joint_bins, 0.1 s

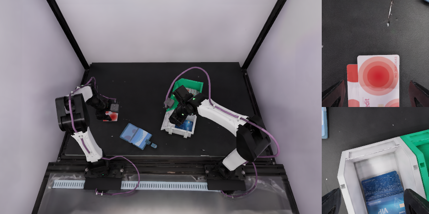R joints 41 90 67 -45 -8 -18, 256 -55 135, 19 34 -92, 87 -49 -1, 64. L joints 14 110 69 -54 19 105, 321 324 38, 1 -33 -94, -100 0 -1, 67. Camera -182 -3 965, 51 3 -86, 2 -100 -2

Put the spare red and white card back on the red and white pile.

128 128 128 128 128 128 189 129 128 125 131 128 127 193
